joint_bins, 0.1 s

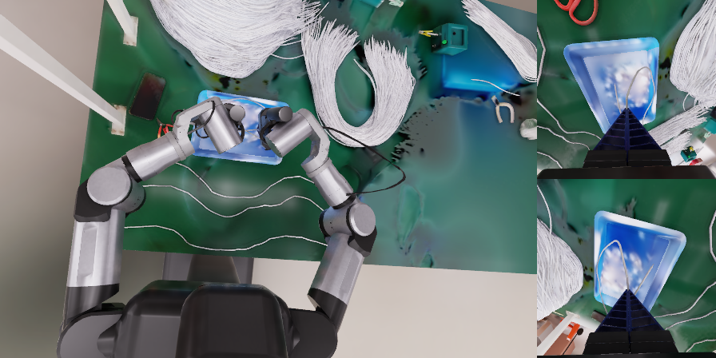R joints -73 -40 52 -73 -68 78 31, 505 -113 146, 22 8 -97, -95 -22 -23, 3. L joints -85 24 -65 -59 71 74 -47, 507 -9 149, 23 -8 -97, 96 -13 24, 3. Camera 298 32 1126, 5 -19 -98, 10 -98 20

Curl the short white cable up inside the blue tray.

130 128 129 125 128 127 129 0 131 126 131 128 125 130 127 0
